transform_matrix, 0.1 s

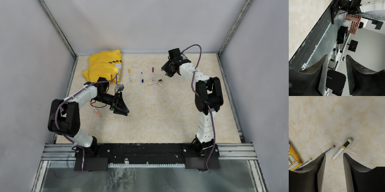R 492 -131 112, 60 13 -79, -51 -69 -50, 33. L 182 104 164, -21 -91 -36, 3 -37 93, 32. Camera -164 -20 961, 48 3 -87, 0 -100 -3
right matrix: 0.614 -0.513 0.600 0.492 -0.708 -0.695 0.130 -0.131 0.350 -0.505 -0.789 0.112; gripper: 0.033
left matrix: 0.978 0.026 -0.205 0.182 -0.181 -0.371 -0.911 0.104 -0.100 0.928 -0.358 0.164; gripper: 0.032

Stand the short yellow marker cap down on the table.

right matrix: 0.479 -0.818 0.319 0.479 -0.871 -0.488 0.058 -0.122 0.108 -0.305 -0.946 0.094
left matrix: 0.978 0.025 -0.205 0.182 -0.181 -0.371 -0.911 0.104 -0.099 0.928 -0.358 0.164
